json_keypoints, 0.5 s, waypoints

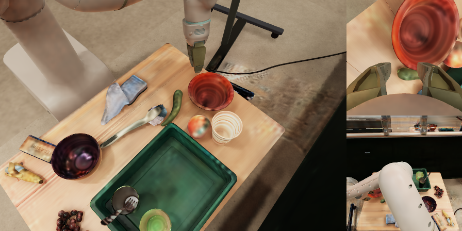R 554 271 112, 33 -23 -92, 73 -55 40, 78. Camera 833 -151 719, -31 34 -89, 74 67 0
{"arm": {"points": [514.2, 297.7, 221.6, 518.3, 297.8, 92.1, 589.5, 243.6, 131.2]}}

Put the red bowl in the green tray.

{"arm": {"points": [523.2, 336.2, 214.5, 528.6, 332.9, 85.1, 601.3, 282.6, 126.1]}}
